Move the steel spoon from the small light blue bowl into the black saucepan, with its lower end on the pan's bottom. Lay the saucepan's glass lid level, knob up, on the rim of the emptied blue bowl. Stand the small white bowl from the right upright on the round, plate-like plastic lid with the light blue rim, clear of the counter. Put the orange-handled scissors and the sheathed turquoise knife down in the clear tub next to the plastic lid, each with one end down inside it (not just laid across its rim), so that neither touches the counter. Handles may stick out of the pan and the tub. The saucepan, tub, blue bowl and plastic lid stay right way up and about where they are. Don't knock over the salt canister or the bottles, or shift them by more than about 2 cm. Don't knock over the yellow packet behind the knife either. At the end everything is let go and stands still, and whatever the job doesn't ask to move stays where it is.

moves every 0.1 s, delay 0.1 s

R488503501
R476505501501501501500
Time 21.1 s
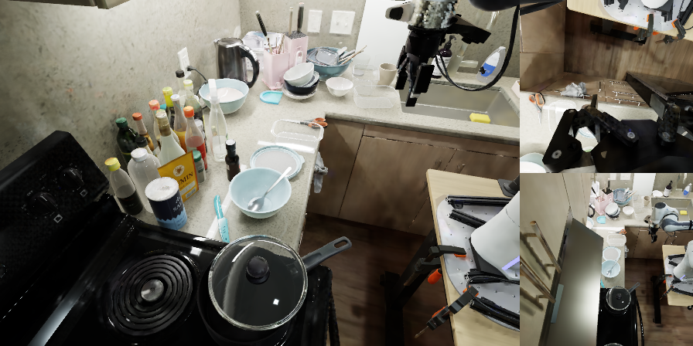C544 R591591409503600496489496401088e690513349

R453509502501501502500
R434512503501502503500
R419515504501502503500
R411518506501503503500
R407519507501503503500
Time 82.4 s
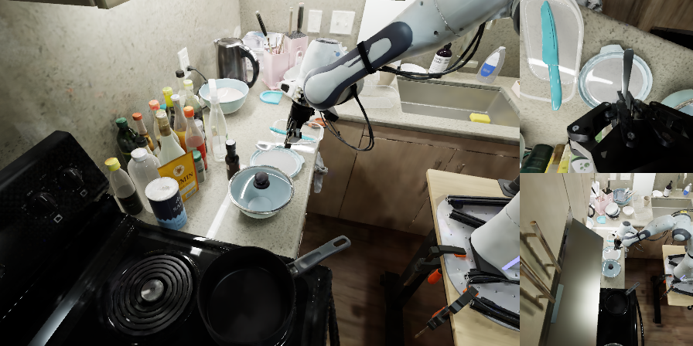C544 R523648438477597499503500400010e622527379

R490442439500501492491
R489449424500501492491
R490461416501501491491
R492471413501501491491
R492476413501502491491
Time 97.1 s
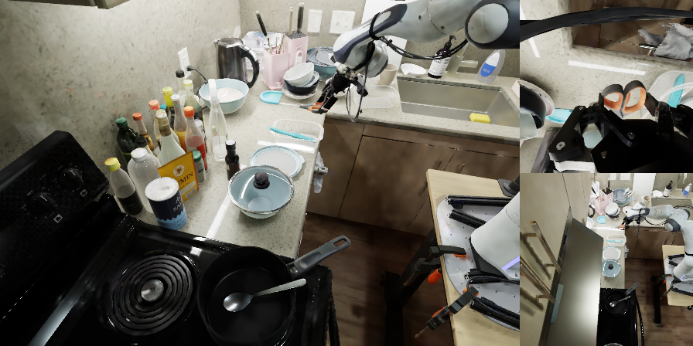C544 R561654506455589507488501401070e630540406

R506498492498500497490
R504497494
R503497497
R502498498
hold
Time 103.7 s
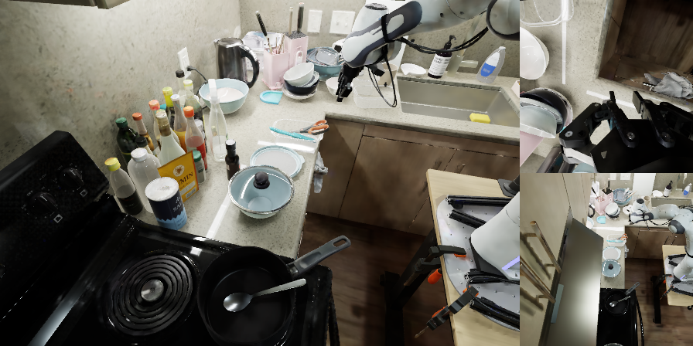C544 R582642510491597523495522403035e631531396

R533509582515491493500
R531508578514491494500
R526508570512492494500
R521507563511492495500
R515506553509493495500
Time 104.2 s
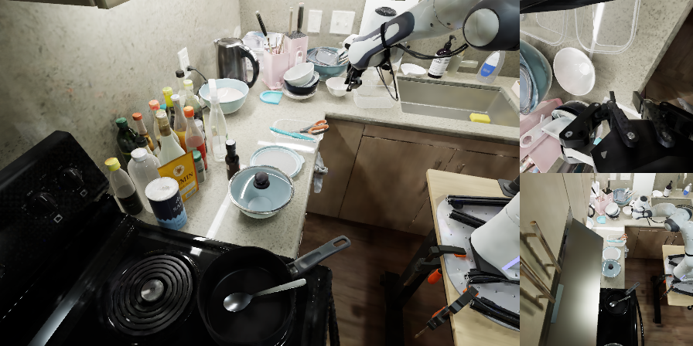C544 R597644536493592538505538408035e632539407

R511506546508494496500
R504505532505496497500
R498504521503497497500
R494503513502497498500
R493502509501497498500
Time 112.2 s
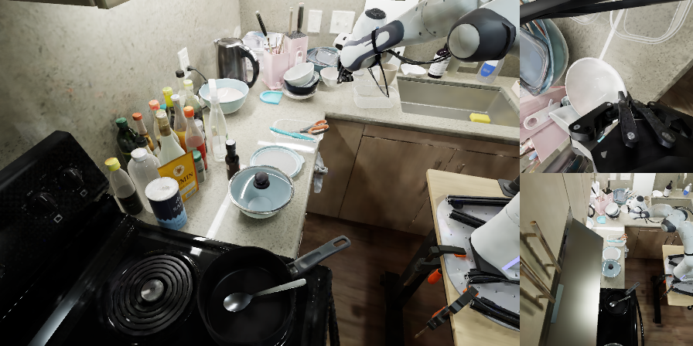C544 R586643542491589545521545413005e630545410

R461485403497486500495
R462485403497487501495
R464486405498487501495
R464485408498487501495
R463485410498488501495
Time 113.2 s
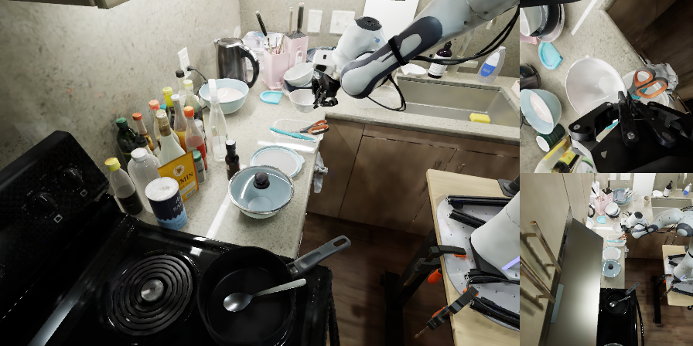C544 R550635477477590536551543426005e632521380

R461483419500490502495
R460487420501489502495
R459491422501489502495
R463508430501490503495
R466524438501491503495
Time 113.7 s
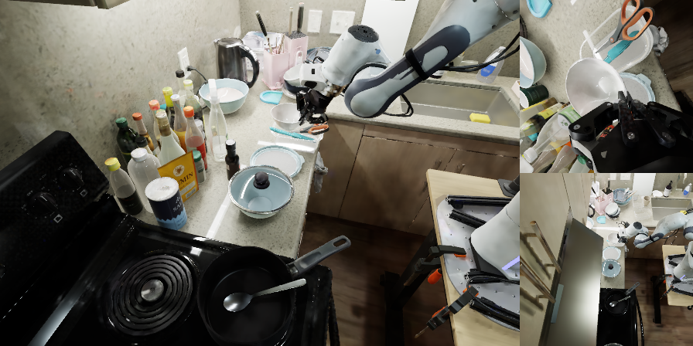C544 R533633445470590532563544436005e634517371

R477541459501495502495
R483553476
R489553495
R492550506
R493538511501503501495
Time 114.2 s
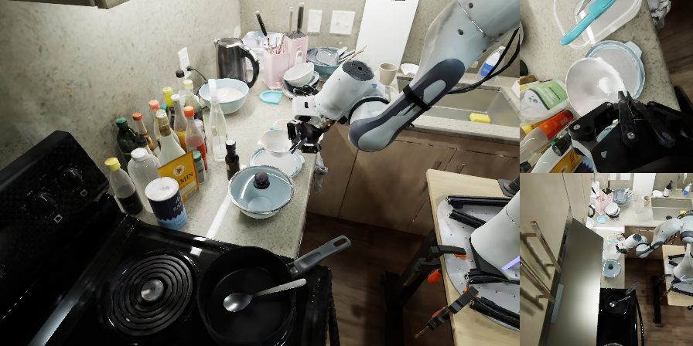C544 R526648428467590529568544441005e626521369

R492527512501503501495
R490518512501503501495
R488512512501502502495
R488506511501502502495
R489502511501502502495
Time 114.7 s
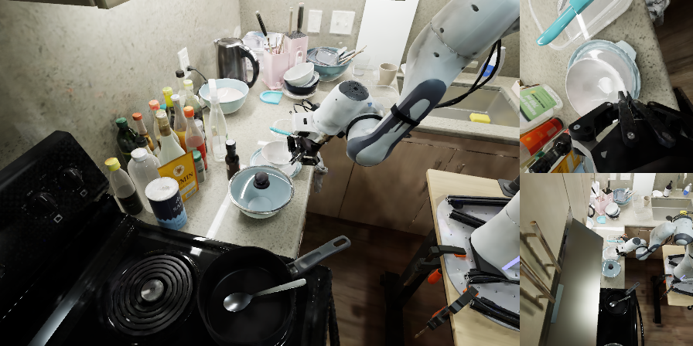C544 R527659428467590529568544441005e619526371

R490500512501503501495
R491498512501503501495
R491498511501503501495
R492499511
R493499509501502500523
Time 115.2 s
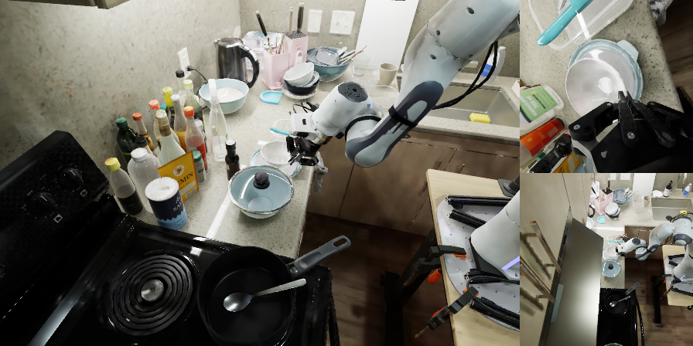C544 R526659429466589530567545440005e618527371

R495501506501501500523
R498501503501500500521
R501503500500500499513
R502504498
R503503498
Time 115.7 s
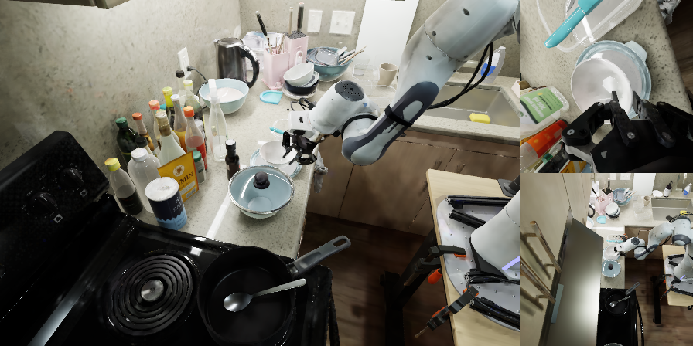C544 R524659431466589531565546440028e617528371

R502502498
R502501499
hold
hold
hold
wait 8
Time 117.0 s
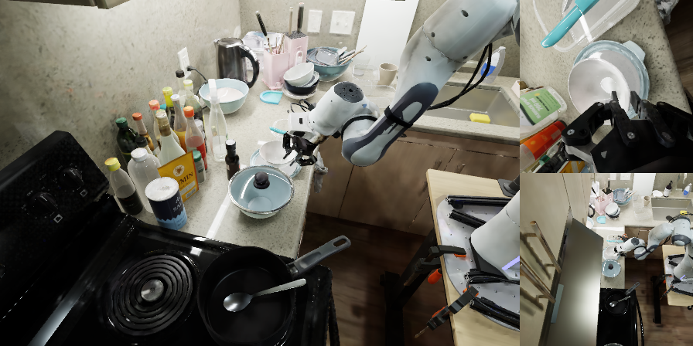C544 R524660431466589531566546440028e616528371

hold
hold
hold
hold
hold
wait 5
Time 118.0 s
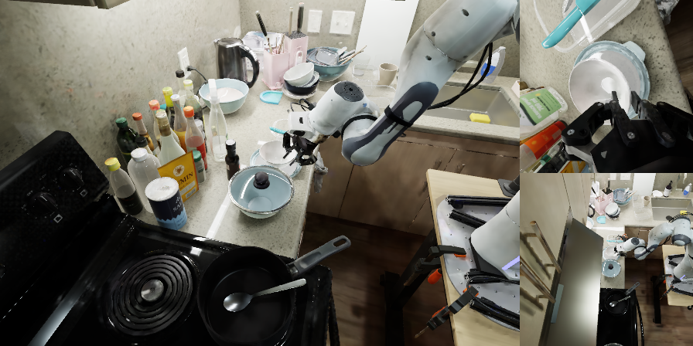C544 R524659431466589531566546440028e618527371

hold
R505489495
R509478492
R520461486
R530447480
R542443477500500500540
R551443477500500500540
R553450478499501500540
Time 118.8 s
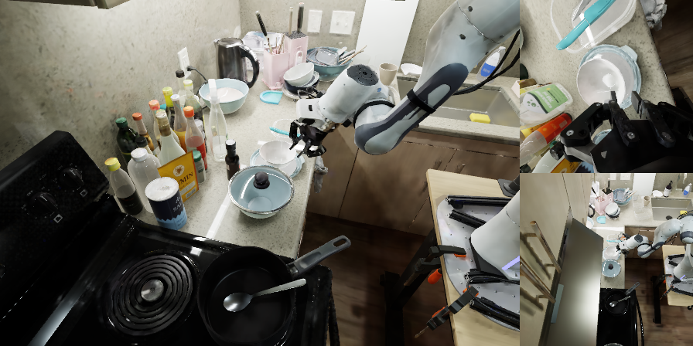C544 R531646428466589531566546441035e629519368

R550457480499501501540
R542466482499502501539
R535472484499502501531
R522482489499502501522
R512490493499502502513
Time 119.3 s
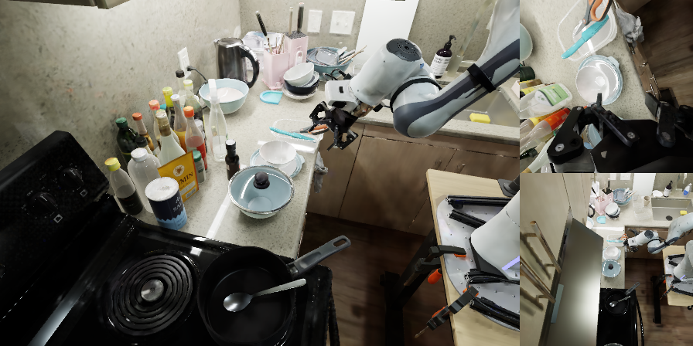C544 R546631422467589531567545441079e651511363

R505496497499502502505
hold
hold
R498500502
R497500501
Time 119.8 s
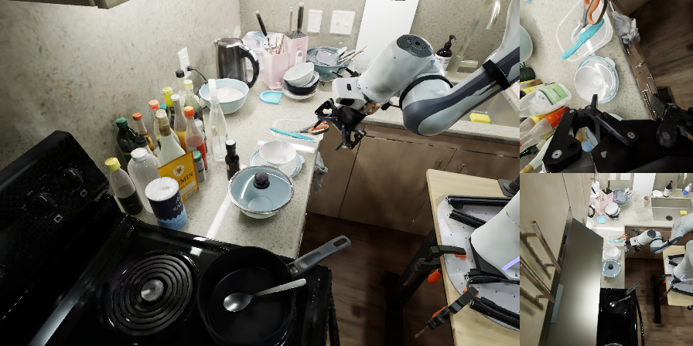C544 R549630421467589531566545441088e657510362

R497500500
R496499499
R496499500
R497499501
R497499501
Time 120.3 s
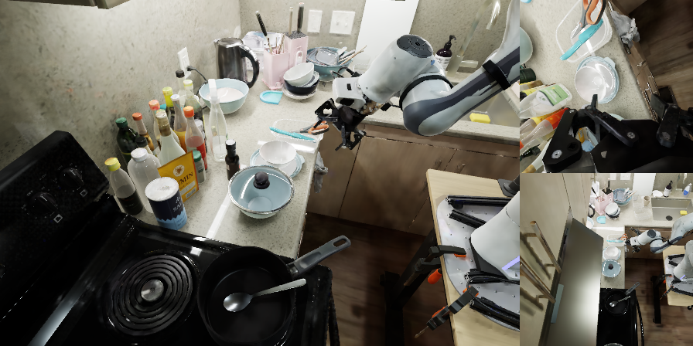C544 R549630421467589531565546440088e657510362

R498500502
hold
hold
hold
hold
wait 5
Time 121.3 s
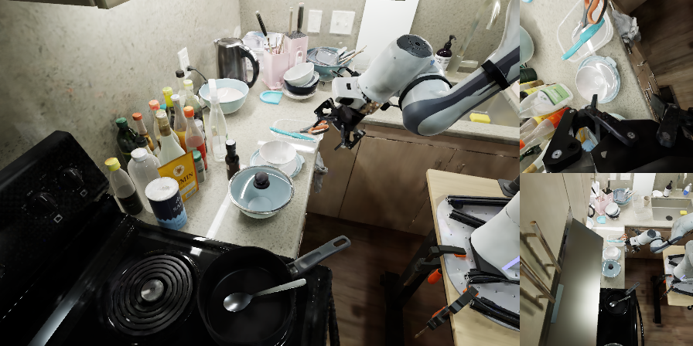C544 R548629421466589531565546440088e656510362

hold
hold
hold
hold
hold
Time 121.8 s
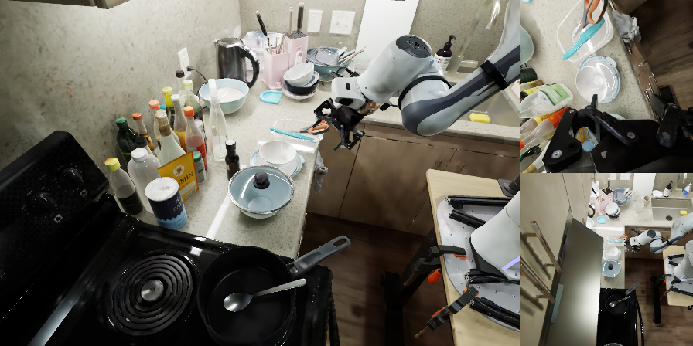C544 R548630421466589531565546440088e656510362

done
